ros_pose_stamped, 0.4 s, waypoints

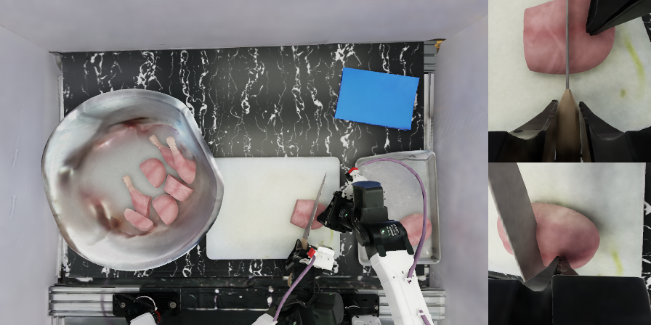R 285 -217 56, 8 29 -95, -30 -90 -30, 0. L 206 -162 63, 73 -23 -64, -31 -95 -1, 20. Camera 455 0 852, -2 1 -100, 0 -100 -1
right_pose: {position: {x: 0.2849, y: -0.2172, z: 0.0564}, orientation: {x: -0.976, y: 0.156, z: -0.016, w: 0.153}}
right_gripper: {position: 0.0000}
left_pose: {position: {x: 0.2059, y: -0.1620, z: 0.0626}, orientation: {x: 0.894, y: -0.142, z: 0.420, w: 0.064}}
left_gripper: {position: 0.0200}

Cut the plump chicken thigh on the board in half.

right_pose: {position: {x: 0.2839, y: -0.2183, z: 0.0482}, orientation: {x: -0.977, y: 0.158, z: -0.015, w: 0.145}}
left_pose: {position: {x: 0.1975, y: -0.1515, z: 0.0771}, orientation: {x: 0.895, y: -0.143, z: 0.419, w: 0.058}}
left_gripper: {position: 0.0000}
